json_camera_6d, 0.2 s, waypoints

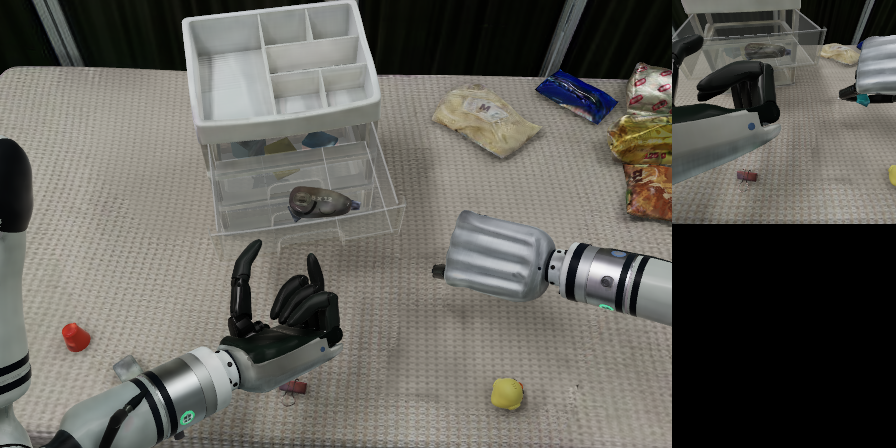R 168 60 757, 1 44 90, -99 -15 9, 17, tips -20 103 107, -40 121 134, -36 84 80, -50 86 65, -64 81 48. L -54 33 644, -6 -88 47, 78 25 57, 61, tips -1 89 129, 15 138 148, 18 85 84, 34 85 74, 52 85 66. Camera 712, 1 -57 -82
{"right": {"position": [0.168, 0.060, 0.757], "rotation": [-0.172, 0.885, -0.432, -0.985, -0.148, 0.088], "gripper": 0.017, "thumb": [-0.020, 0.103, 0.107], "index": [-0.040, 0.121, 0.134], "middle": [-0.036, 0.084, 0.080], "ring": [-0.050, 0.086, 0.065], "little": [-0.064, 0.081, 0.048]}, "left": {"position": [-0.054, 0.033, 0.644], "rotation": [0.619, -0.400, -0.677, 0.783, 0.246, 0.571], "gripper": 0.061, "thumb": [-0.001, 0.089, 0.129], "index": [0.015, 0.138, 0.148], "middle": [0.018, 0.085, 0.084], "ring": [0.034, 0.085, 0.074], "little": [0.052, 0.085, 0.066]}}

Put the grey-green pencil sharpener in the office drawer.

{"right": {"position": [0.164, 0.036, 0.739], "rotation": [-0.209, 0.897, -0.388, -0.978, -0.196, 0.074], "gripper": 0.008, "thumb": [-0.020, 0.103, 0.107], "index": [-0.040, 0.121, 0.134], "middle": [-0.036, 0.084, 0.080], "ring": [-0.050, 0.086, 0.065], "little": [-0.064, 0.081, 0.048]}, "left": {"position": [-0.068, 0.042, 0.647], "rotation": [0.566, -0.508, -0.649, 0.814, 0.224, 0.536], "gripper": 0.048, "thumb": [-0.002, 0.091, 0.126], "index": [0.016, 0.132, 0.148], "middle": [0.018, 0.085, 0.084], "ring": [0.034, 0.085, 0.074], "little": [0.052, 0.085, 0.066]}}
